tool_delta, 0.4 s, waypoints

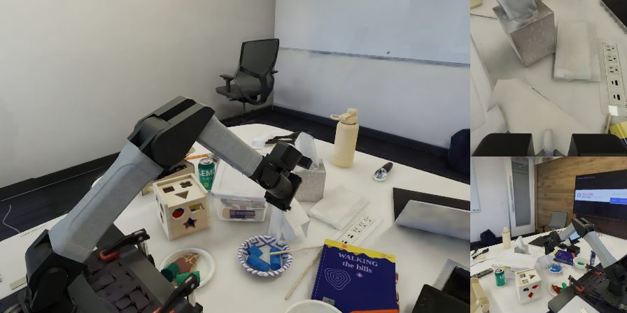R 132 532 719, 41 68 61, 77 9 -63, 7. Camera 656, -1 45 90, 100 2 0

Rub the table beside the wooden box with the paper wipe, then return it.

R508461444484512504493
